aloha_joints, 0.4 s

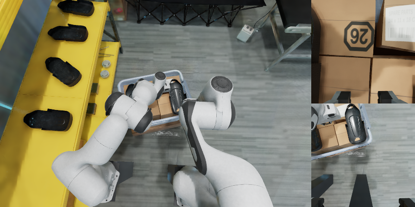R joints -1 -39 1 -159 -1 119 45, 323 -254 343, -2 -2 -100, 0 -100 2, 78. L joints -35 68 9 -85 -10 149 5, 582 -23 -100, -3 9 -100, 30 -95 -9, 28. Camera 72 -49 1120, 33 2 -94, 6 -100 0
[-0.607, 1.193, 0.164, -1.492, -0.175, 2.605, 0.091, 0.37, -0.013, -0.684, 0.017, -2.781, -0.013, 2.082, 0.788, 1.00]

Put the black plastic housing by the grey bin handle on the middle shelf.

[-0.638, 1.270, 0.024, -1.351, -0.047, 2.621, -0.026, 0.38, -0.013, -0.684, 0.017, -2.781, -0.013, 2.082, 0.788, 1.00]
